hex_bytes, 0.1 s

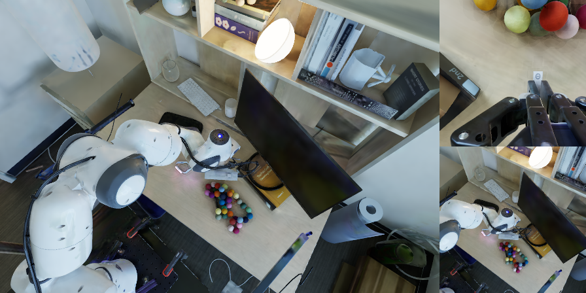R 6 1048 407, 2 100 1, -100 2 8, 9. Camera 1076, 0 89 45, 100 0 0

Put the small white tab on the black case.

7538867A88017FB79CFFF
